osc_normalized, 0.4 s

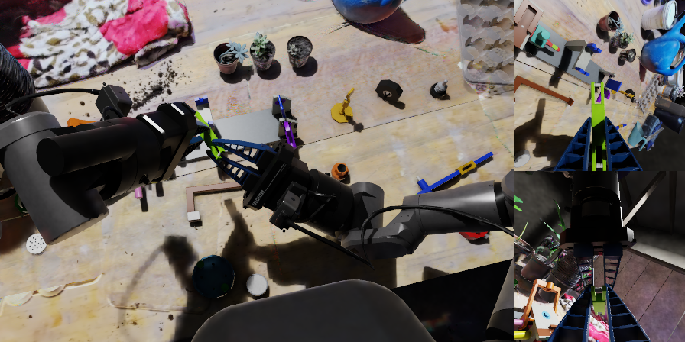R 386 4 231, 49 79 38, 47 -60 64, 16. L 416 22 226, 40 -50 -77, 47 -60 64, 16. Camera 144 -7 841, 30 -6 -95, -21 -98 0

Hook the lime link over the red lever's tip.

[0.008, -0.001, -0.001, 0.003, -0.001, 0.003, 1.00, -0.004, -0.001, 0.002, -0.016, 0.003, -0.014, 0.33]
